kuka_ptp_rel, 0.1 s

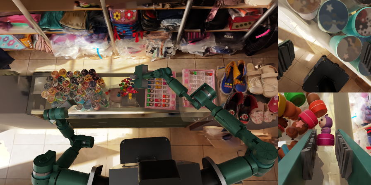R joints -29 102 69 -8 43 42 -73, 575 74 25, 26 52 -81, 97 -11 23, 22. L joints 53 92 -99 -121 13 140 -36, 363 466 108, 29 -1 -96, 60 -78 19, 80. Camera 78 45 1272, 30 -1 -95, -6 -100 -1

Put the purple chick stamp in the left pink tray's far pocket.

R: GRIP(17.5)
